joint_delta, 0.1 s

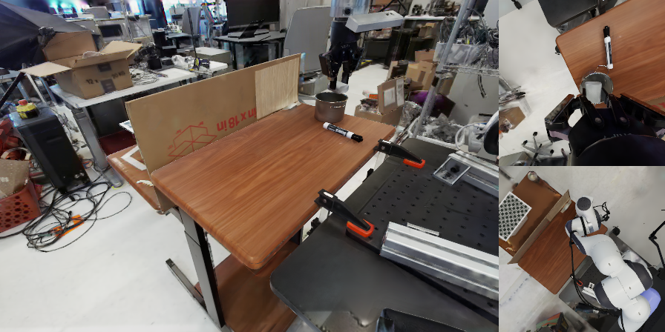R joints 1 25 -22 -119 12 143 -9, 550 -212 107, -1 -3 -100, 32 95 -3, 38. Camera 185 460 326, 63 -53 -57, -67 -74 -5

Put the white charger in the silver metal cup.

R500501508513520486512462
